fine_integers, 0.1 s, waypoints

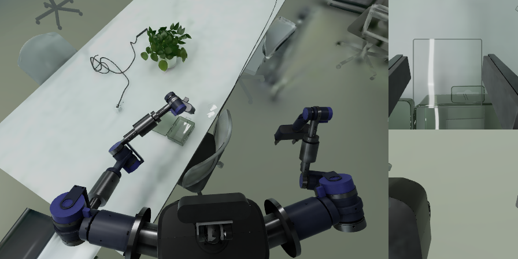R 421 -470 117, 2 -1 -100, -1 -100 1, 90. L 687 64 103, 35 -23 -91, -54 -84 0, 51. Camera -91 33 1286, 47 0 -88, -5 -100 -2
42073,-47030,11720,31332,-142,323,8953,68714,6438,10343,28336,-8321,6194,5070

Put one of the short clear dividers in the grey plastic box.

41979,-47227,11623,31319,-154,301,8952,67032,6835,10002,28307,-8383,6286,4508
